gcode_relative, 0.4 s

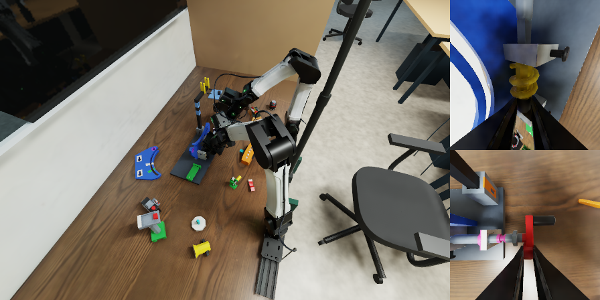R 352 -206 53, 47 -4 -88, -8 -100 0, 14. L 383 -10 57, 64 -2 -77, -77 6 -64, 21. Camera 117 508 782, 19 -59 -79, -95 -31 0

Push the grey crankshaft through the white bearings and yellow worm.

T1 G91 G1 X-0.4 Y-2.1 Z-5.0 A-0.8 B-11.2 C0.1 S0.0
T2 G91 G1 X-0.4 Y-0.1 Z0.2 A0.0 B0.2 C0.2 S8.5
